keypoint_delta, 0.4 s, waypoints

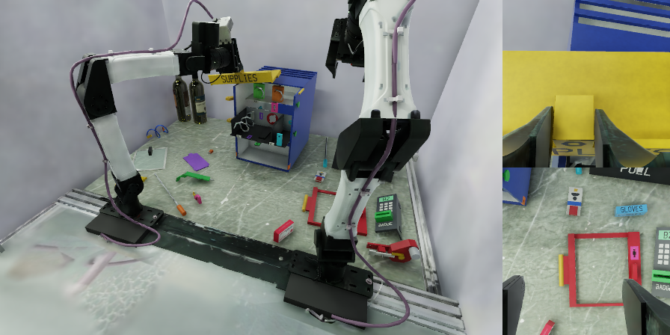R 236 187 660, 24 60 76, 95 2 -32, 60. L -50 252 975, 41 11 91, 91 -16 -39, 24. Camera 627, 0 58 82, 100 0 0

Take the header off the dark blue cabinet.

R499499501507500498497500499 L451513552446476526487469502
